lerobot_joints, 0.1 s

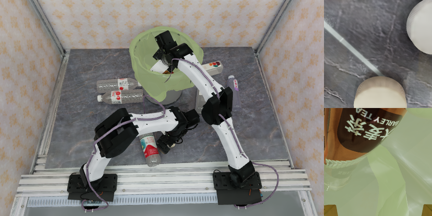R joints 33 143 147 -58 12 -114, 536 -3 160, 59 14 -79, 45 76 47, 57. L joints -59 118 84 -56 0 -108, 172 -31 18, -1 2 -100, 73 -69 -2, 85. Camera -151 37 947, 48 -3 -88, -2 -100 2
{"right_j1.pos": 33.1, "right_j2.pos": 142.8, "right_j3.pos": 147.4, "right_j4.pos": -57.8, "right_j5.pos": 12.2, "right_j6.pos": -114.0, "right_grip.pos": 61, "left_j1.pos": -58.9, "left_j2.pos": 118.3, "left_j3.pos": 84.0, "left_j4.pos": -56.2, "left_j5.pos": 0.0, "left_j6.pos": -107.7, "left_grip.pos": 92}

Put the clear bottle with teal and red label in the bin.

{"right_j1.pos": 32.4, "right_j2.pos": 140.4, "right_j3.pos": 147.7, "right_j4.pos": -58.6, "right_j5.pos": 7.8, "right_j6.pos": -99.9, "right_grip.pos": 62, "left_j1.pos": -59.0, "left_j2.pos": 116.4, "left_j3.pos": 87.7, "left_j4.pos": -64.4, "left_j5.pos": 0.1, "left_j6.pos": -101.8, "left_grip.pos": 93}
